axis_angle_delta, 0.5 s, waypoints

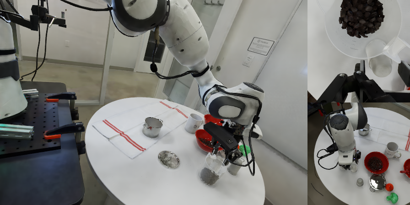R 737 -290 69, 14 -1 -99, 7 100 0, 55. Camera 132 -523 490, 55 72 -42, 84 -48 26

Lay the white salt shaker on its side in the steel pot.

position: 0.4 -0.3 -1.2; rotation: 0.16 -0.45 -0.88 1.8; gripper: 5.5
